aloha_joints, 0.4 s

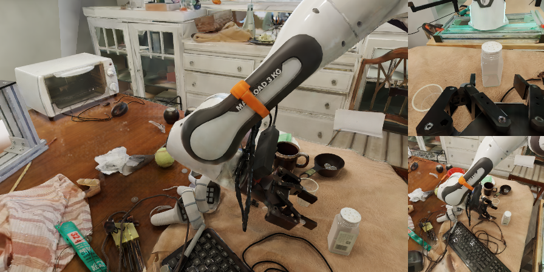R joints -6 49 22 -92 -14 71 16, 387 67 93, -88 -24 -40, -21 97 -12, 65. Camera 371 526 523, 46 -73 -51, -85 -52 -2
[-0.113, 0.855, 0.381, -1.603, -0.243, 1.237, 0.279, 0.74]

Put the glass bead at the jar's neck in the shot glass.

[-0.197, 0.546, 0.346, -1.967, -0.114, 1.722, 0.554, 0.35]
